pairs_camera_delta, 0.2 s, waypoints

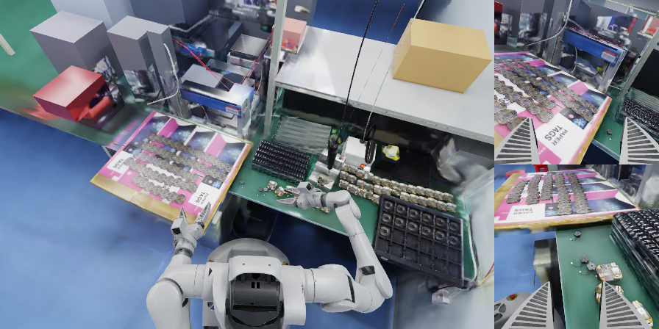R 185 162 1371, -67 2 75, 54 -68 50, 67. L -229 192 1189, 4 -58 81, 95 -24 -22, 119. Camera 1332, 2 -57 -82

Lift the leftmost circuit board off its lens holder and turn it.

R: position x=-4 y=-35 z=+26 rotation rx=-3.2 ry=+5.4 rz=-8.7 grip=+1
